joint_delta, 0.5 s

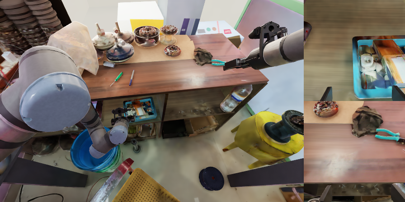R joints -11 -85 -131 -40 54 66, 369 -307 541, 61 8 -79, 14 -99 0, 87. L joints -146 -159 -113 25 131 -58, 342 244 140, 70 13 -70, 18 -98 0, 88. Camera -76 57 895, 59 0 -81, 0 -100 0

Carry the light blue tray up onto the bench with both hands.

L515405573545530516500
